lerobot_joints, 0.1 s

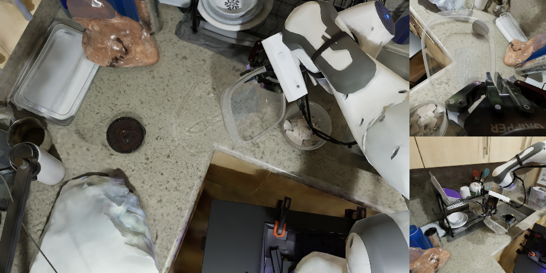R joints -18 -1 30 -135 51 125 27, 465 231 254, -7 63 -77, 78 51 35, 13. Camera 50 290 1211, 26 3 -97, 11 -99 0
{"j1.pos": -18.3, "j2.pos": -1.4, "j3.pos": 30.0, "j4.pos": -134.8, "j5.pos": 51.5, "j6.pos": 125.3, "j7.pos": 26.7, "grip.pos": 15}

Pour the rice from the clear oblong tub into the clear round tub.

{"j1.pos": -8.8, "j2.pos": 13.0, "j3.pos": 34.3, "j4.pos": -123.0, "j5.pos": 20.5, "j6.pos": 134.2, "j7.pos": 61.8, "grip.pos": 0}
